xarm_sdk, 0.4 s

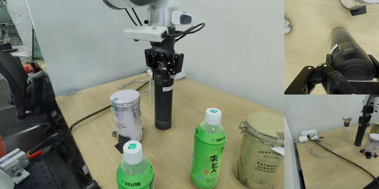R 526 -51 188, 0 0 -100, 1 100 0, 64. Camera 123 -399 404, 59 67 -45, 73 -68 -5
arm.set_servo_cartesian([526.2, -51.4, 188.4, 180.0, 0.2, 179.4])
arm.set_gripper_position(615)

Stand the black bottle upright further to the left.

arm.set_servo_cartesian([521.9, -49.1, 182.7, 179.7, -0.2, 180.0])
arm.set_gripper_position(850)
